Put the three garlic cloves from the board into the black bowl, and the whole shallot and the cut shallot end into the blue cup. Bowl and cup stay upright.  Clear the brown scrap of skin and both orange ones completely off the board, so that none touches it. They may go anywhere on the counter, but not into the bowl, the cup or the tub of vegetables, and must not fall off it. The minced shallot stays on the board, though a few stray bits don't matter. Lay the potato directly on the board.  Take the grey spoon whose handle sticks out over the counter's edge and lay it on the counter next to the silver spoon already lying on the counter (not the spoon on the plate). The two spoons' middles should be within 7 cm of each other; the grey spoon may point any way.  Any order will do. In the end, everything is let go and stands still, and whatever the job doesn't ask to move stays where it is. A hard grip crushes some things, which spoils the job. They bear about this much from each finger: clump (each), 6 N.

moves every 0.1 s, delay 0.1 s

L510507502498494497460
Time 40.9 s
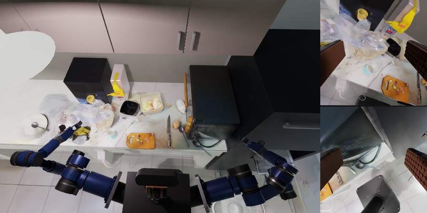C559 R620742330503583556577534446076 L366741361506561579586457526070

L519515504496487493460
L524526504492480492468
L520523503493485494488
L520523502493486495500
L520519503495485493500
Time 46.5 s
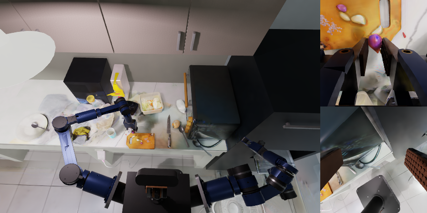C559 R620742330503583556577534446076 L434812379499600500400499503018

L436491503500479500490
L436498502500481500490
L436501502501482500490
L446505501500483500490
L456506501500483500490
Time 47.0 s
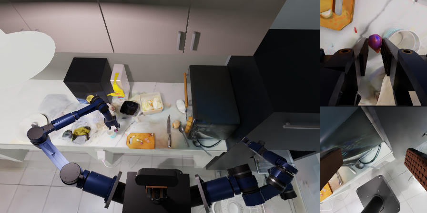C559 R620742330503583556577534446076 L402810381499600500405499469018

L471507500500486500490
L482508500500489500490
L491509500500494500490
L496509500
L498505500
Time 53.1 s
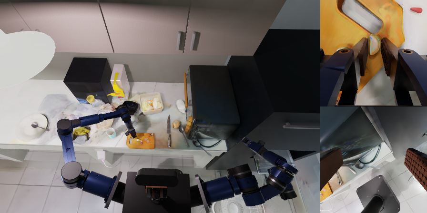C559 R620742330503583556577534446076 L440835377500600501444499583014

L500500500500500500488
L499500500500500500488
L500500500500500500488
L500487501502496500490
L499473502503492501490
L497459514505485501490
L495450527508479501490
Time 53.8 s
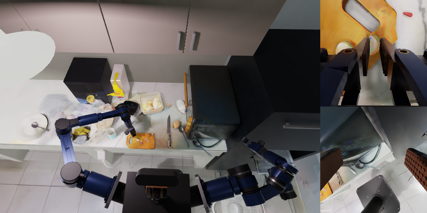C559 R620742330503583556577534446076 L439825379498600505433495574014

L491460544508480501490
L488472556508481500490
L488485559507483500490
L487494561505485501490
L486499561504486501490
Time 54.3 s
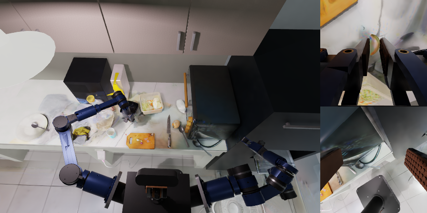C559 R620742330503583556577534446076 L432811412493598518410486542014

L488502559504488501490
L490505550504488501490
L492507539504489500490
L494509527504491500490
L495509518503492501490
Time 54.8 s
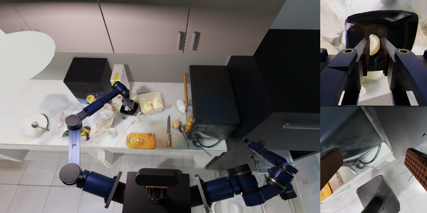C559 R620742330503583556577534446076 L427813434488597523404483523014

L497509510501496500490
L500509504
L500505501
hold
hold
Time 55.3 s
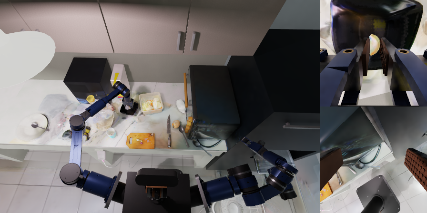C559 R620742330503583556577534446076 L427817437487596523403483519014

hold
L500511502
L500522503
L498528504
L496531505
L497524504
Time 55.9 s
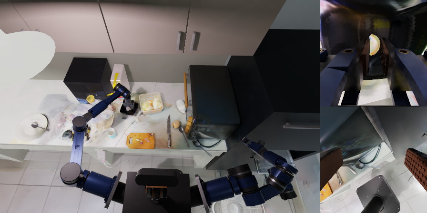C559 R620742330503583556577534446076 L427827439488596523403483519014

L498517503
L499512502
L499509501
L499504501500500500514
L500501500500500500512
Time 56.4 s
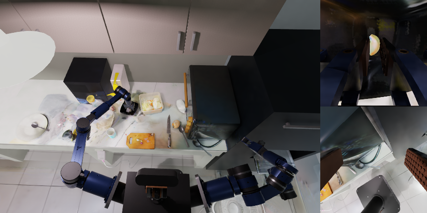C559 R620742330503583556577534446076 L426833440488597523403483519019

L500500500500500500510
hold
hold
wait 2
L502488497
L504476494
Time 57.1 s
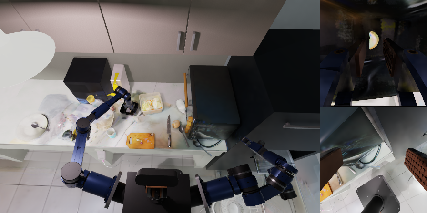C559 R620742330503583556577534446076 L426832439488597523403483519024

L506462488
L509452481
L513461468500484497509
L517474456499468494509
L519487448498467494506
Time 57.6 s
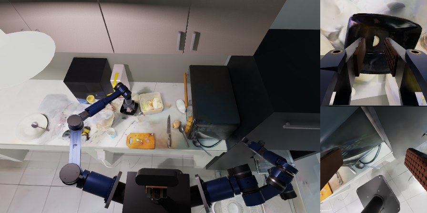C559 R620742330503583556577534446076 L431814424486597518401487494031

L520494444497468494500
L519498443497469494500
L519499443498470494500
L519503443498470494500
L519506442498470494500
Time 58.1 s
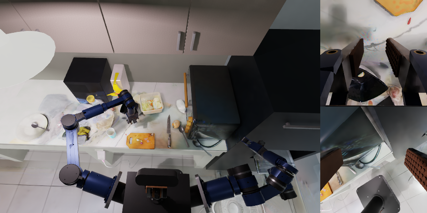C559 R620742330503583556577534446076 L440813392490599506423496437031

L517511448497467494500
L515516454497466493500
L510520466498476495500
L505521478499487498500
L503520487499494499500
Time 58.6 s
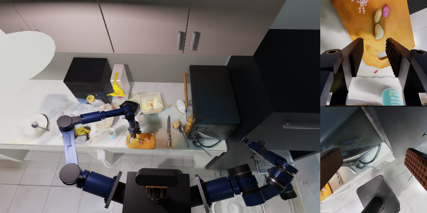C559 R620742330503583556577534446076 L447822369500600499463499407031

L502518493
L501514497
L500510499
L500505500
hold
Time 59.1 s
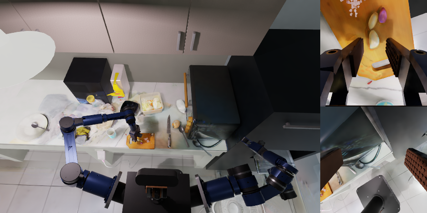C559 R620742330503583556577534446076 L447827368500600498463498407031

hold
hold
L500508500
L500515501
L500514500
L500512499
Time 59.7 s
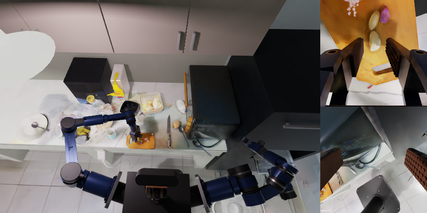C559 R620742330503583556577534446076 L447832368500600498464498407031

L500509499
L500507500
L500504500500500500470
L500502500500500500470
L500500500500500500482
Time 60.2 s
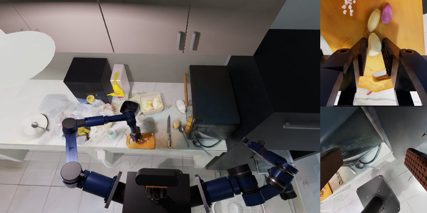C559 R620742330503583556577534446076 L447835368500600498464498407016

L500500500500500500486
L500500500500500500486
L500500500500500500486
L499488500501508502490
L499475501501516504490
L497463512502526506490
L493456523503535508490
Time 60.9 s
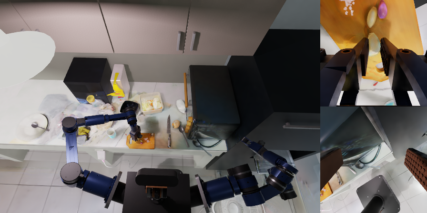C559 R620742330503583556577534446076 L445824371492600502436496423016

L488462538503537508490
L484470550503537508490
L480481556502533507490
L479490558502529507490
L478496559502523506490
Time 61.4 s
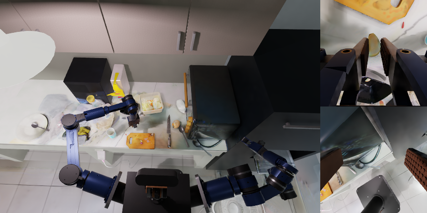C559 R620742330503583556577534446076 L437812401484597515403487477016

L479500558501520504490
L478503559502521505490
L477504558502523506490
L482506546501523505490
L486507535501522505490
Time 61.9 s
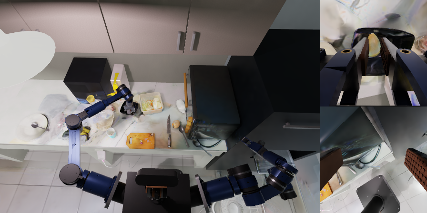C559 R620742330503583556577534446076 L428813429483595525404479516016

L491507521501517504490
L494506512501511502490
L496506507501505501490
L497508504
L499505502
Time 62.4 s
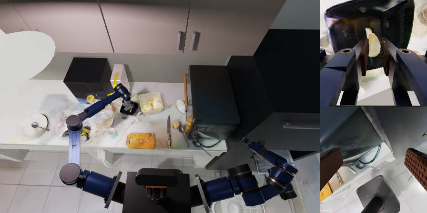C559 R620742330503583556577534446076 L426817436485594530409475534016

hold
hold
hold
L497510503
L494521506
L494528507
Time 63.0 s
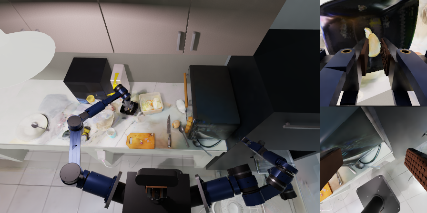C559 R620742330503583556577534446076 L425821438485594530409475533016

L495530508
L496523506
L497517504
L498512502
L499508501
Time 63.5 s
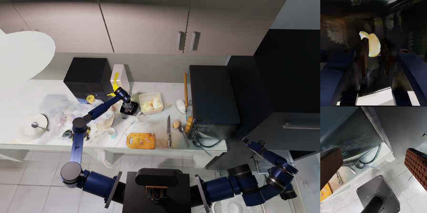C559 R620742330503583556577534446076 L423832441485594530409475533016

L499504501500500500514
L500502501500500500512
L500501500500500500510
hold
hold
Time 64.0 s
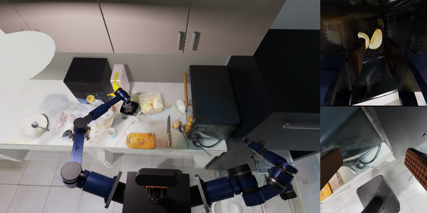C559 R620742330503583556577534446076 L423834441485594530409475533026

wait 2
L502487496
L504474493
L509460484500500500512
L514451475500500500512
L519462462497501498508
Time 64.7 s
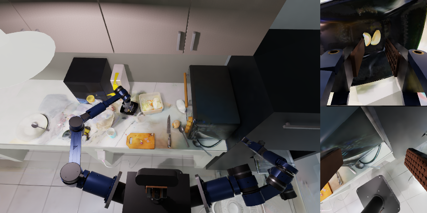C559 R620742330503583556577534446076 L427817431485595529409475534036

L524476450494502496500
L526488443493502496500
L526496442494502497500
L526499442494502497500
L525500442494502497500
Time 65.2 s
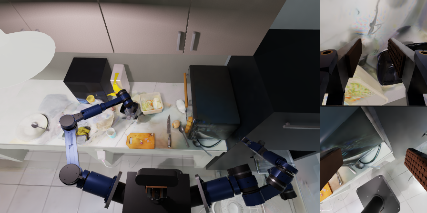C559 R620742330503583556577534446076 L440813400491598517409486539036

L525502442494502497500
L526503442494501497500
L526508442494502497500
L525513444493503496500
L519519455493502497500
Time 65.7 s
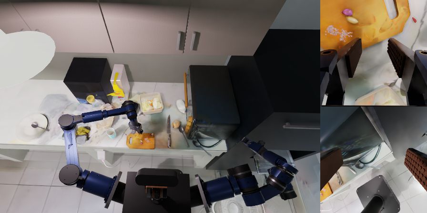C559 R620742330503583556577534446076 L452816371497600506410495543036

L514523467495501498500
L508522480497501499500
L503520491
L501515496
L500511498
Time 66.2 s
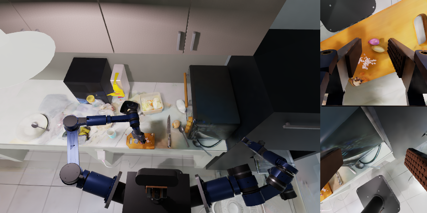C559 R620742330503583556577534446076 L456827361499600500410499544036

L500505500
hold
hold
hold
L501507500
L501515499
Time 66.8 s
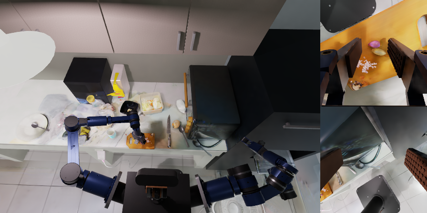C559 R620742330503583556577534446076 L456829361499600500410499544036

L501514499
L500511499
L500509499
L500507500
L500504500500500500465
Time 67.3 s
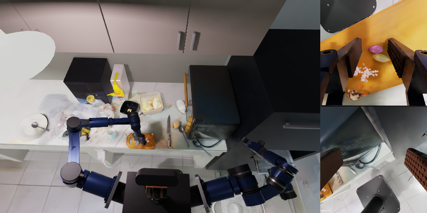C559 R620742330503583556577534446076 L456835360499600500410499544036

L500501499500500500465
L500500500500500500477
L500500500500500500482
L500500500500500500482
L500500500500500500482
L500488500500496500490
L499475500500491500490
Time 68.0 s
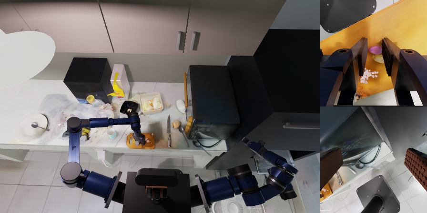C559 R620742330503583556577534446076 L456834361499600500409499541020

L490461504501484500490
L481451507500479500490
L466458513500478499490
L453466518501477499490
L446479518501479500490
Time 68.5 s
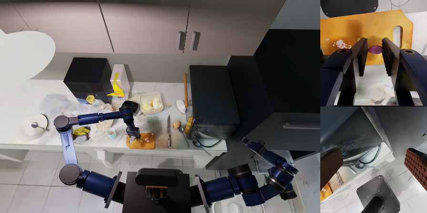C559 R620742330503583556577534446076 L439812367499600500400499501020

L442488520501481500490
L441495518500484500490
L440499518500486500490
L443501516500487500490
L443503516500486500490
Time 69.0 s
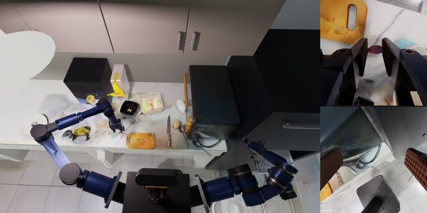C559 R620742330503583556577534446076 L408810377499600500404499473020

L454505513500486500490
L463507510500486500490
L475507507500488500490
L483508505500490501490
L492508502500495500490
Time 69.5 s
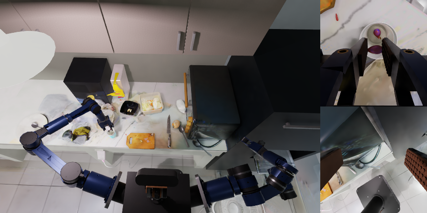C559 R620742330503583556577534446076 L394813381499600500411499454020

L497508500
L498505500
hold
hold
hold
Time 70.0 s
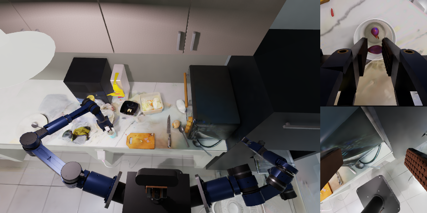C559 R620742330503583556577534446076 L393815381500600500412499453020

L500510500
L501520499
L500524498
L500525499
L500521499
L500516499
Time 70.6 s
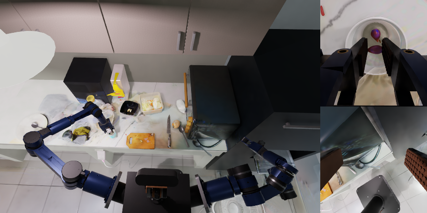C559 R620742330503583556577534446076 L393827381500600500411500454020

L500511499
L500508499
L500504500499500501514
L500502500499500500508
L500501500500500500506
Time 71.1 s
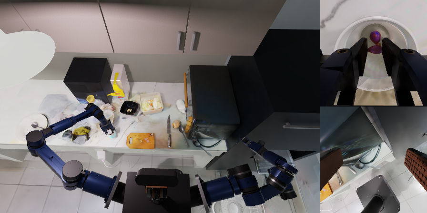C559 R620742330503583556577534446076 L393830381499600499412499453027

hold
hold
hold
hold
L500487500
L500475500
